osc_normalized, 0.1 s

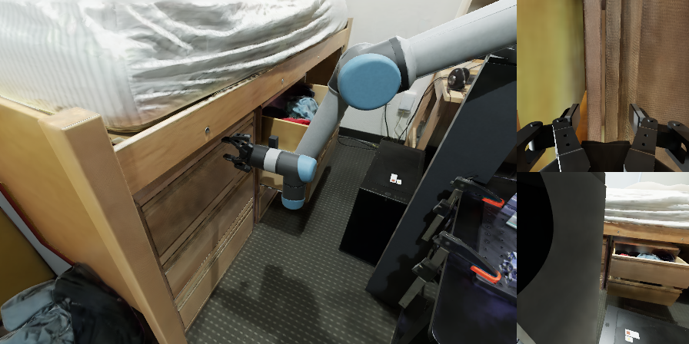R 632 394 -461, 98 21 -3, -3 -1 -100, 56. Camera 105 899 -18, 49 -63 -60, -78 -62 2

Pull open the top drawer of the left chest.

[0.007, 0.001, -0.002, 0.000, 0.000, 0.000, -0.32]
